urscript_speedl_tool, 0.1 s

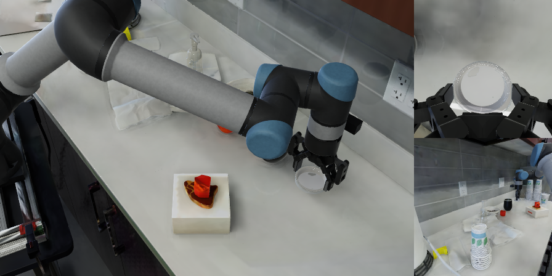R 250 833 723, -1 100 1, 72 1 -69, 75. Camera 925, 0 70 71, 100 0 0

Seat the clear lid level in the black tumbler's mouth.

speedl(in_tool([0.076, -0.197, -0.101, 0.00, 0.01, -0.25]), a=5)
rq_move(149)
